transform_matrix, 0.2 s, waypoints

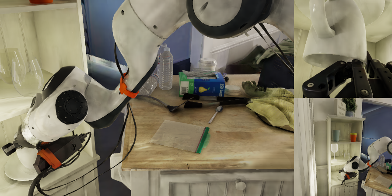R 817 192 45, 81 -2 -58, -5 99 -11, 12. Camera 128 513 479, 53 -75 -40, -81 -58 0
matrix: -0.582 -0.053 0.812 0.817 -0.118 0.993 -0.020 0.192 -0.805 -0.108 -0.584 0.045; gripper: 0.012

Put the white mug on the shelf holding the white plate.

matrix: -0.594 -0.081 0.800 0.819 -0.118 0.993 0.012 0.196 -0.796 -0.087 -0.600 0.031; gripper: 0.000
